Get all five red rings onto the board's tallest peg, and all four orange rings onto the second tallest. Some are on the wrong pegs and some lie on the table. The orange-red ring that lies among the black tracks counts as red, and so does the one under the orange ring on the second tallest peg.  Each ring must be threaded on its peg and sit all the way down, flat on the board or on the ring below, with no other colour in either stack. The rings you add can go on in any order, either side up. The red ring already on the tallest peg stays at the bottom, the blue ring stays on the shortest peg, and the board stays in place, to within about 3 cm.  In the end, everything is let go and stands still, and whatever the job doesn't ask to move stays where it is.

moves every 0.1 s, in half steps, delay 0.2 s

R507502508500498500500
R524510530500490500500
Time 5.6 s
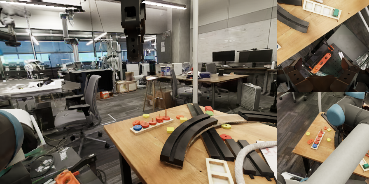C513 R501503322499600499493499400085

R547524566500482500500
R565542609500472500500
R570562647500464500500
R562584680500458500500
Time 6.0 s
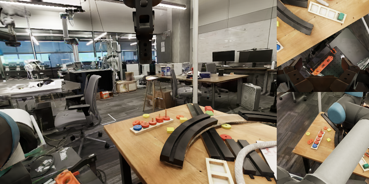C513 R506505330500600499500499400085

R544608703500456500500
R519628719500456500500
R491642717500456502500
R466644701500460502500
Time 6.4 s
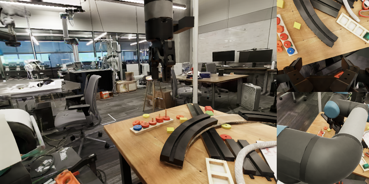C513 R517521363500600499525499403085

R451636670500466502500
R450612630500474500500
R462574579500484500500
R481534534500492500500
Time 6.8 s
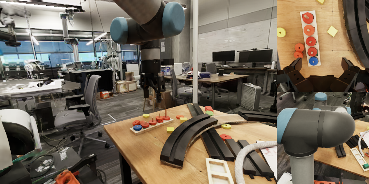C513 R512545397500600500548500412085

R492510507
R498504500
R498504500
R498504500
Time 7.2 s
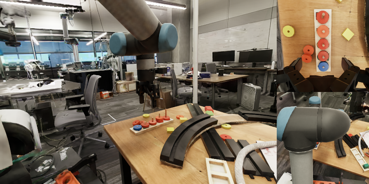C513 R508551405500600500552500415085

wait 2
R494542494
R480612481500498500500
R474640472
R480590479
R493528492
hold
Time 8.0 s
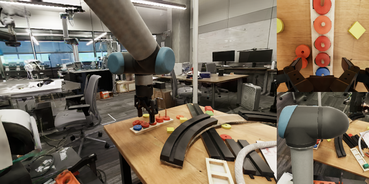C513 R505568402500600500553500415085

hold
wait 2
R500500500500498500460
R500500500500498500460
R500500500500498500460
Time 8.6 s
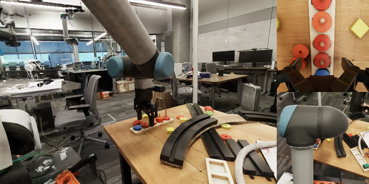C513 R505570401500600500553500415084

R500500500500500500460
R500500500500500500463
R500500500500500500475
R500498498500500500484
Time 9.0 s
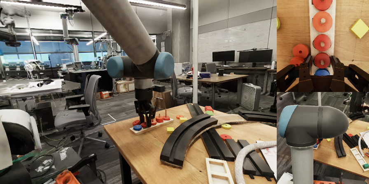C513 R505570401500600500554500416038

R500498500500500500484
R500500500500500500484
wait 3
R500474500
R502428500
R502406500
R502436502
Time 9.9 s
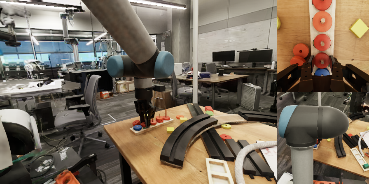C513 R505568401500600500554500416033

R502476502
R502494502
R502494502
R502494502
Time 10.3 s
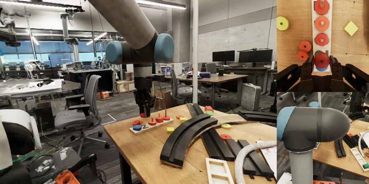C513 R505558401500600500554500416033

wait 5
R515498511
R555494538
R602490568
R629492582
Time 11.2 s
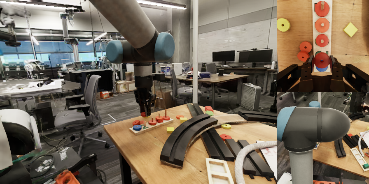C513 R507557403500600500554500416033

R624498574
R588506549
R542508521
R510508503
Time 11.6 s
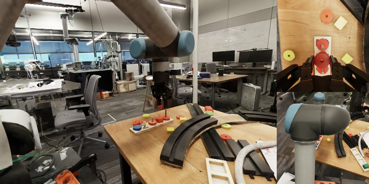C513 R528555416501600501554500416033

R500508498
R500508498
R500510498
R498510498
R498508500
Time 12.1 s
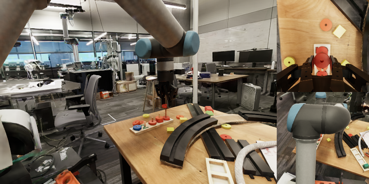C513 R531555418501600500554500416033

R498504500
hold
hold
hold
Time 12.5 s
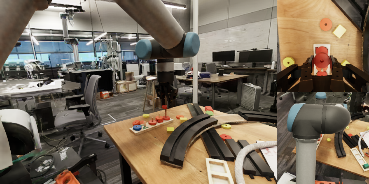C513 R531556418500600500554500416033

R500502500
R500504498
R500506498
R500506498
R500506500
R500506500
R500506500
R500506498
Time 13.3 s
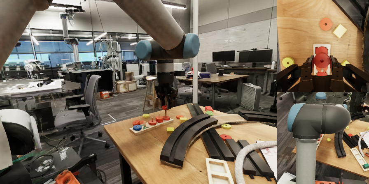C513 R531557418500600500554500416033

R500506498
R500506498
R500506500
R500506500
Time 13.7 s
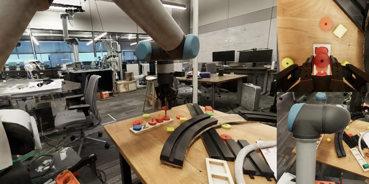C513 R531557417500600500554500416033

R500504500
hold
hold
hold
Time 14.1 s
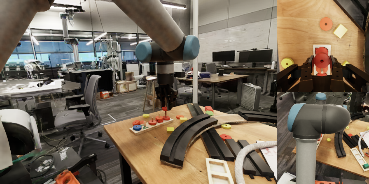C513 R531558418500600500554500416033

R500520500
R500554500
R500568500
R500544500
R500514500
hold
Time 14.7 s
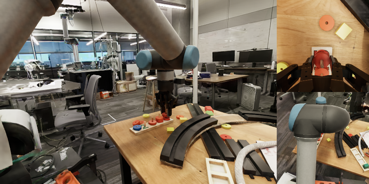C513 R531566418500600500554500416033

hold
hold
R500500500500500500520
R500498500500500500520
R500498500500500500520
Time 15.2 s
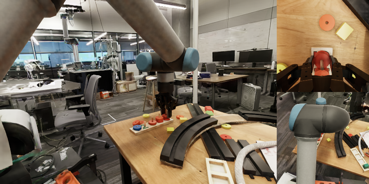C513 R531567418500600500554500416033

R500500500500500500512
hold
hold
R479502488
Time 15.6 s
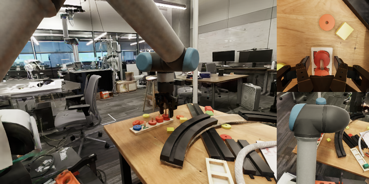C513 R531567417500600500554500416053

R431512459
R388518431
R395514434
R443504464
R483496493
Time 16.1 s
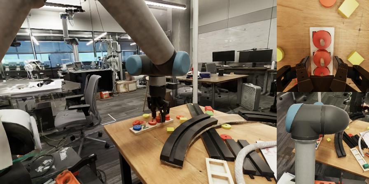C513 R518570409500600500554500416053

R500494502
R500494502
R502494502
R500494502
R500496502
R500496502
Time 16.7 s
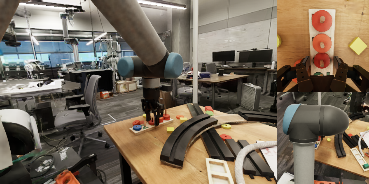C513 R513571406500600500554500416053

hold
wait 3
R502498500500502500464
R502498500500502500464
R502500500500502500465
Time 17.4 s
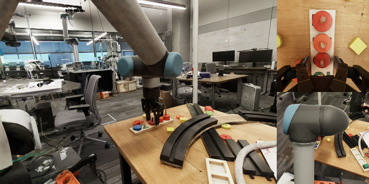C513 R513570407500600500554500416053

R500500500500500500480
R500500500500500500484
R500502500500500500484
R500502500500500500484
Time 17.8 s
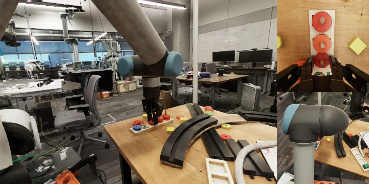C513 R514570407500600500553500415033

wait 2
R500474500
R500424500
R500402498
R500434500
R500478500
hold
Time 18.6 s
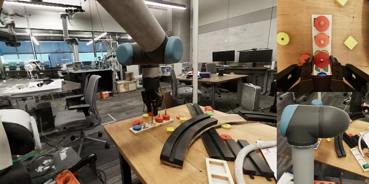C513 R513559407500600500553500415033

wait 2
R523496514
R570492545
R612492569
R603496562
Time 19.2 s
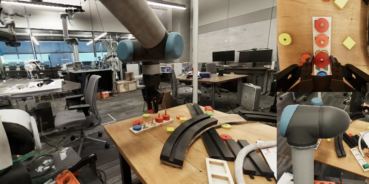C513 R516557408500600500553500415033

R557502530
R517504507
R500506498
R500506498
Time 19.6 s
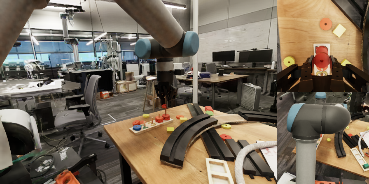C513 R531555417501600501553500415033

R500508498
R500506498
R500506500
hold
hold
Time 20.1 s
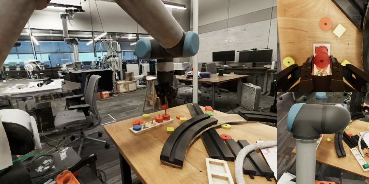C513 R531555417500600500553500415033

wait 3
R500504500
R500504500
R500506500
R500506500
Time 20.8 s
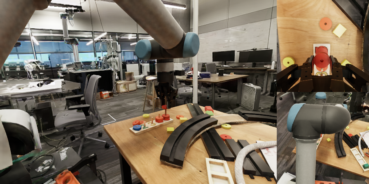C513 R531556417500600500553500415033

R500506498
R498506498
R498506498
R500506500
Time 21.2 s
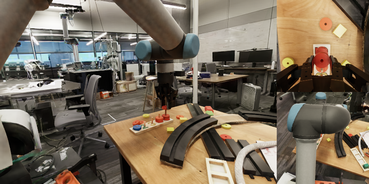C513 R531557417500600500553500415033

R500506500
R498506500
R498504500
hold
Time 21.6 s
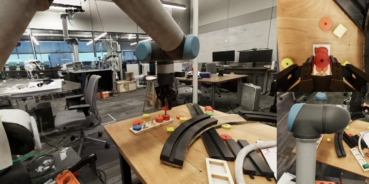C513 R531558417500600500553500415033

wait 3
R498514500
R498538500
R498548500
R498532502
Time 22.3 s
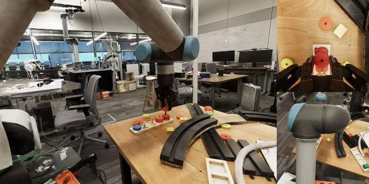C513 R531559417500600500553500415033

R500510502
hold
hold
hold
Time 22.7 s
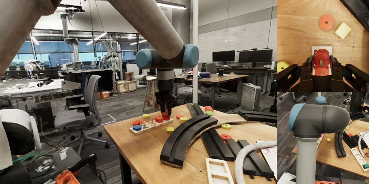C513 R531565417500600500553500415033

hold
R500498500500500500520
R500498500500500500520
R500498500500500500520
R500498500500500500512
hold
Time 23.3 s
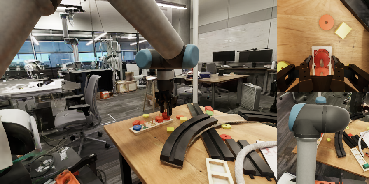C513 R531565417500600500553500415047

hold
R483506491
R449518470
R437522461
R456512471
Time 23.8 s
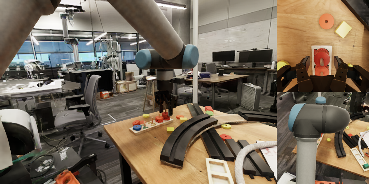C513 R529566416500600500553500415053

R487500493
hold
hold
hold
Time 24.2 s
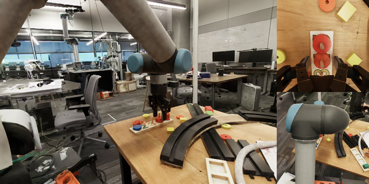C513 R522568412500600500553500415053

hold
R500498500500500500464
R500498500500500500464
R500500500500500500465
R500500500500500500480
R500500500500500500484
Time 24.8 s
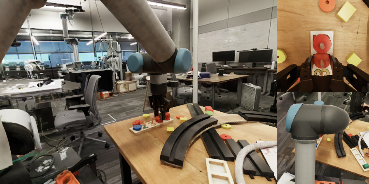C513 R522568412500600500553500415035

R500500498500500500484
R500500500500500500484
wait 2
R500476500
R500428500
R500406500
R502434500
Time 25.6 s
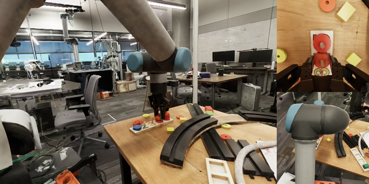C513 R522565412500600500553500415033

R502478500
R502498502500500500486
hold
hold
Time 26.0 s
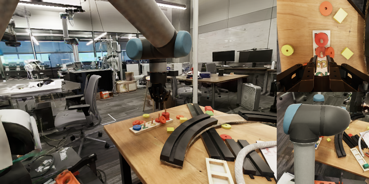C513 R522556412500600500553500415019

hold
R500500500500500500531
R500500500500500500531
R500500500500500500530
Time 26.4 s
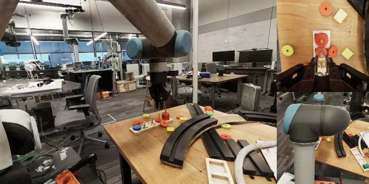C513 R522555412500600500553500415018

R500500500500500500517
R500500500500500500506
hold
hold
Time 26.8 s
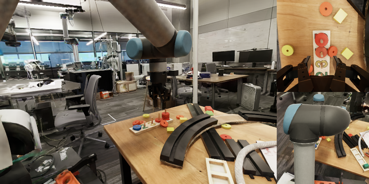C513 R522555412500600500553500415048

R500498500
R500494500
R500492500
R500494500
R500496500
R500496500
R500496500
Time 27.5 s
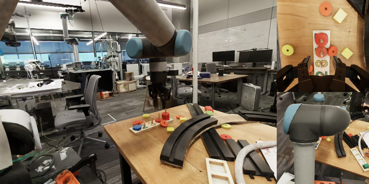C513 R522555412500600500553500415048

R500496500
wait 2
R502498498502494502500
R504500496502486504500
R505500492504476506500
R507502487504470506500
R509502485507464508500
R511502483507460508500
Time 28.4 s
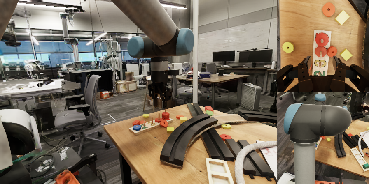C513 R523554411498600502561503421048

R511502483509456509500
R511502481511452507500
R510502479515450509500
R510500479517448507500
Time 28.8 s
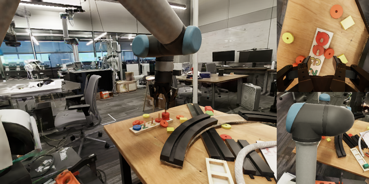C513 R525554409492600505579510440048

R510498479517448507500
R511498481516448505500
R510498479518450503500
R511498481520452502500
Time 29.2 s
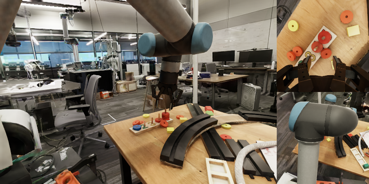C513 R527554406485598512594518470048

R511498481520454500500
R511498485518458501500
R509498485516462499500
R507498487514468499500
